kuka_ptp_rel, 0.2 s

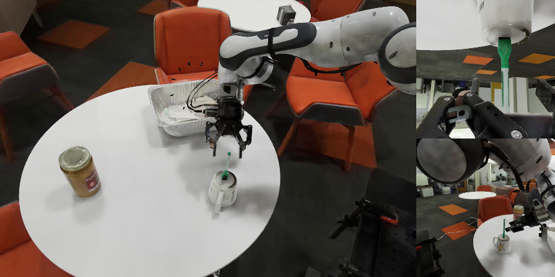R joints -37 75 31 -58 8 85 -138, 592 -38 167, -40 75 -53, -88 -48 -1, 73. Camera 412 458 769, 31 -63 -71, -86 -51 7

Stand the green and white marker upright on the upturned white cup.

PTP_REL {A1 0.05, A2 -2.47, A3 -0.41, A4 0.59, A5 -1.77, A6 0.44, A7 0.48}
GRIP(87.7)
